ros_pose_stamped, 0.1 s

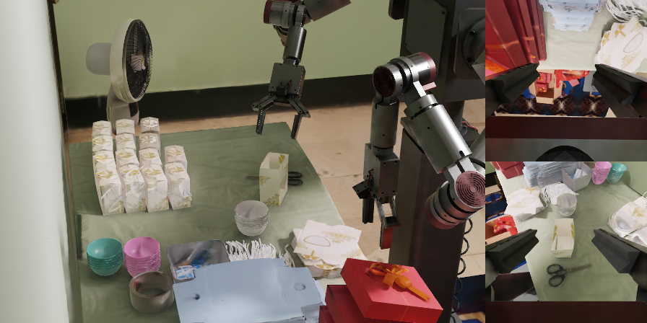R 394 -44 164, 35 61 -71, 87 -49 0, 82. L 315 476 192, -2 2 -100, 2 -100 -2, 83. Camera 883 1752 1149, -19 -85 -49, -98 22 0
right_pose: {position: {x: 0.3937, y: -0.0443, z: 0.1641}, orientation: {x: -0.799, y: -0.465, z: -0.329, w: 0.193}}
right_gripper: {position: 0.0820}
left_pose: {position: {x: 0.3150, y: 0.4755, z: 0.1918}, orientation: {x: -1.000, y: -0.010, z: 0.008, w: 0.008}}
left_gripper: {position: 0.0826}

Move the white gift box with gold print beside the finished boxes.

right_pose: {position: {x: 0.3946, y: -0.0387, z: 0.1236}, orientation: {x: -0.802, y: -0.460, z: -0.329, w: 0.192}}
left_pose: {position: {x: 0.3128, y: 0.4762, z: 0.1906}, orientation: {x: -1.000, y: -0.009, z: 0.008, w: 0.008}}
